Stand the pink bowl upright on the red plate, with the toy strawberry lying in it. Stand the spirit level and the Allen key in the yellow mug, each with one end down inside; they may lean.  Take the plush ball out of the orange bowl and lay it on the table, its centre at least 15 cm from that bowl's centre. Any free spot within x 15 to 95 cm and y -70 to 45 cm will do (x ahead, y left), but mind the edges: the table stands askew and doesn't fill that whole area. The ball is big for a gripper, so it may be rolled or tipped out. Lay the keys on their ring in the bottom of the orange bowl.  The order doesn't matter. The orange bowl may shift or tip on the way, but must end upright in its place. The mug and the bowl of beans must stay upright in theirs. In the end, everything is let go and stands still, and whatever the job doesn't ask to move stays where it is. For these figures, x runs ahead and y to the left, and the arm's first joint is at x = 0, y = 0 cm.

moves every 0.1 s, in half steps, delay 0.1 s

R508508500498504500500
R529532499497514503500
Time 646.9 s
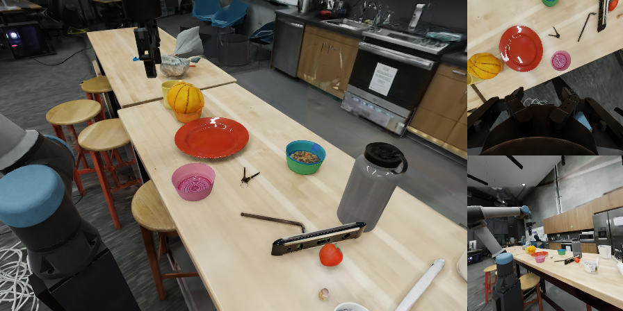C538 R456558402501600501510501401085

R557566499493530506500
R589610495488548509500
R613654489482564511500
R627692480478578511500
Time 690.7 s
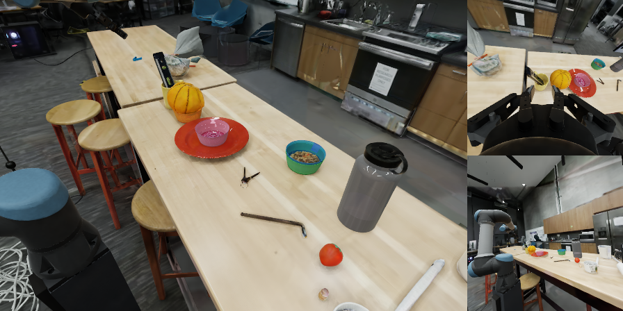C538 R406560498568571520541486410040

R564630491507508502500
R580660481507510504500
R590682466509512504500
R599696449509514504500
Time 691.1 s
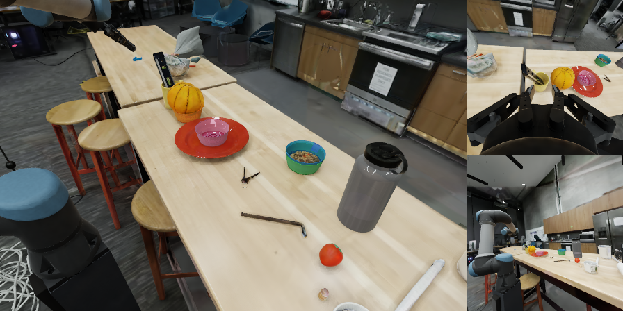C538 R414574497568571520538490408040

R601698432512516505500
R597694417511516503500
R590682404511514503500
R580662398509514504500
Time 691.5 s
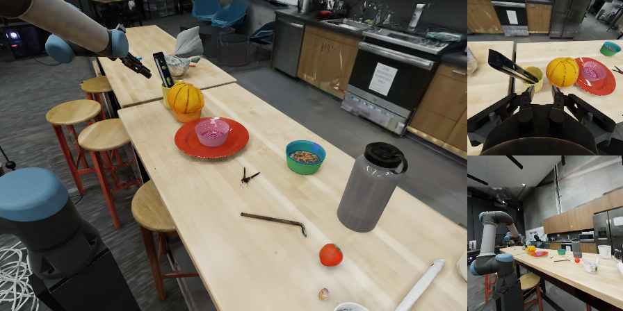C538 R424594490568571520534495406040

R569640401509512502500
R555612411507510502500
R539584431504508501500
R525556451
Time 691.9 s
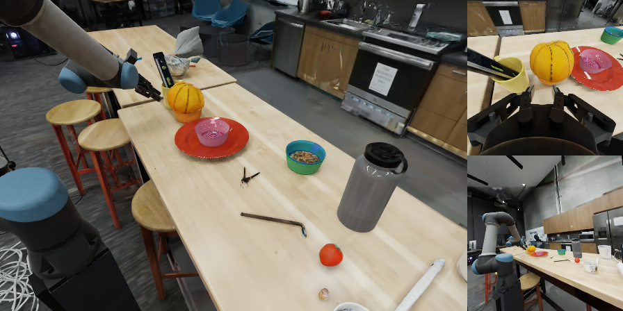C538 R432611479568571520529499404040

R515536470
R508522482
R505516488
R504512493
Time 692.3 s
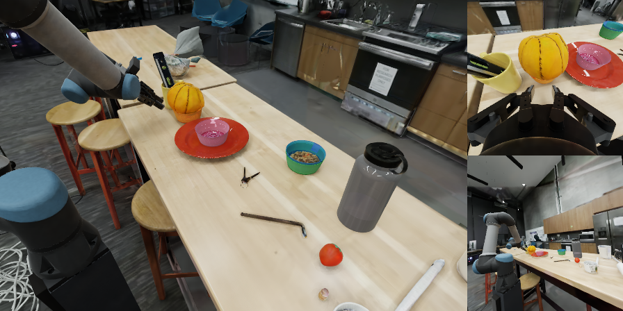C538 R434615475568571520527500404040

R503510495
R501506498
hold
hold
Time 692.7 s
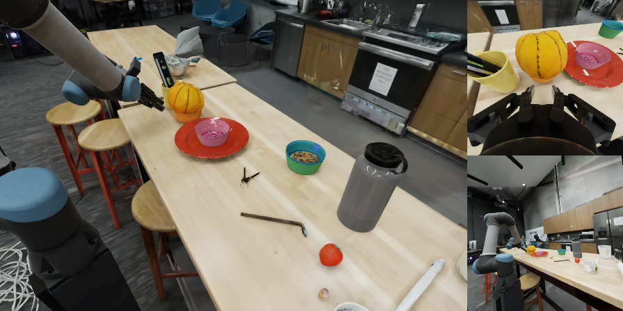C538 R435616474568571519527500404040

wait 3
R510502506
R521508509
R530512513
R530512511
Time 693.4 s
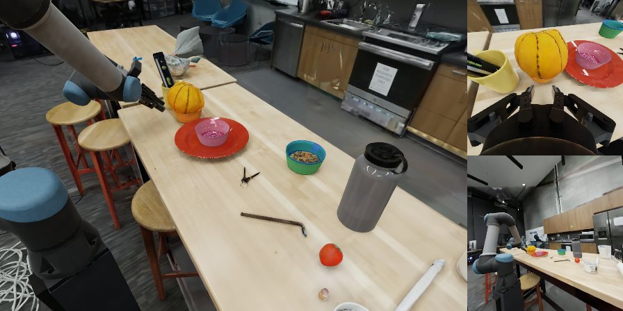C538 R436617475568571519527499404040

R534506512
R536500514
R536494514
R534470514
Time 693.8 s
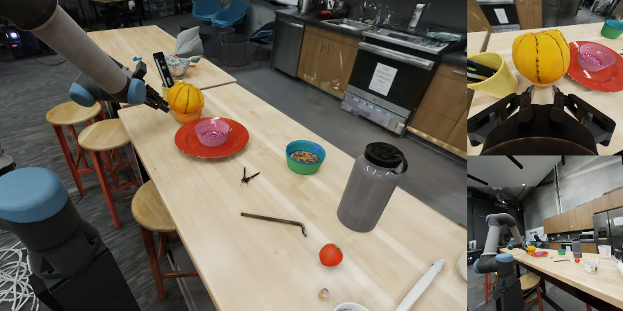C538 R440618476568571519527499404040

R530448513
R532430513
R534416512
R540412513
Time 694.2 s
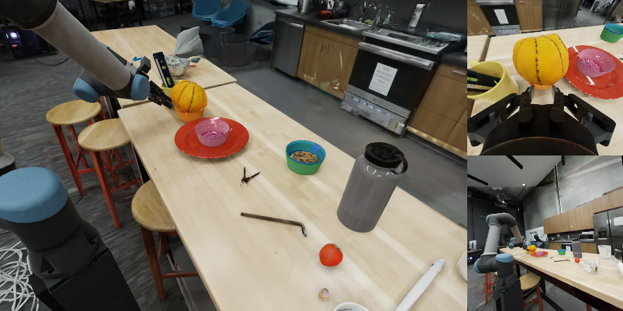C538 R443614477568571518527499404040

R546410513
R555414515
R562416518
R560432518
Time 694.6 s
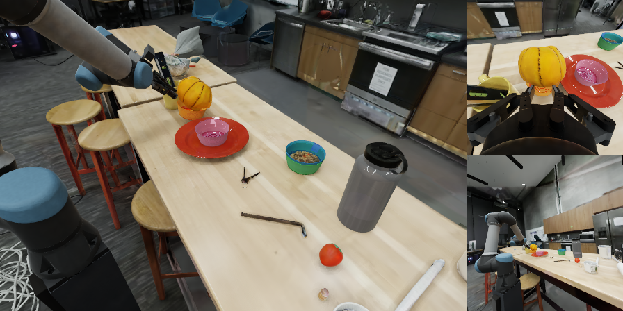C538 R448605479568571518527499404040

R558446517
R553460516
R548468513
R546474513
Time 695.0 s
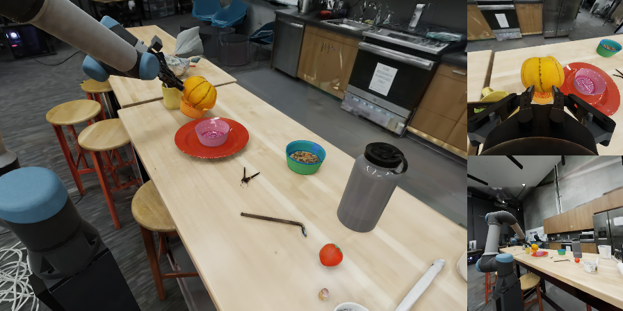C538 R455598481568571518527499404040

R546480513
R549484515
R549488515
R548488513
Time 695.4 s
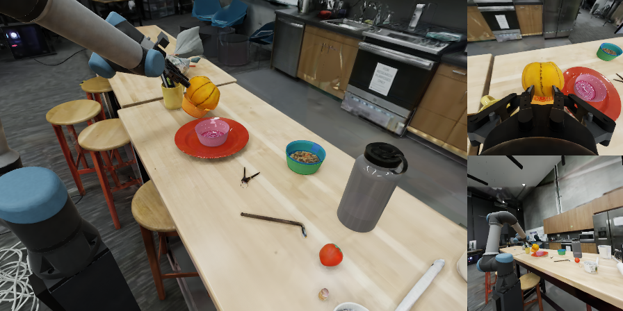C538 R461596482568571519527499404040

R548486511
R549484509
R547484507
R551460480
